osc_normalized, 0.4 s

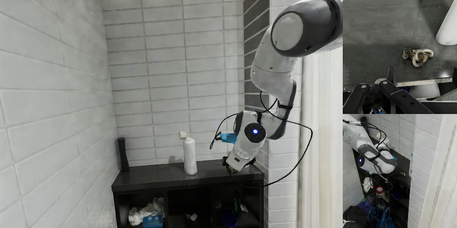R 652 -186 345, 62 -38 -69, -52 -85 0, 78. Camera 79 439 738, 89 -44 -13, -45 -89 -7

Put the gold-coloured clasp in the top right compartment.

[0.028, -0.011, 0.002, 0.006, 0.005, 0.004, -0.75]
